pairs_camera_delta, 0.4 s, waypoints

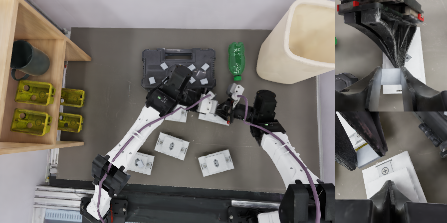R 181 -8 787, -85 -28 45, 48 -77 43, 0. L 157 -24 730, 91 22 34, -25 97 3, 26. Camera 861, -6 -11 -99

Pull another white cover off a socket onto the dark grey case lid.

R: position x=+7 y=+16 z=+24 rotation rx=-5.2 ry=+2.0 rz=+1.6 | L: position x=+0 y=+6 z=+18 rotation rx=-2.1 ry=-1.9 rz=+0.5 grip=-26
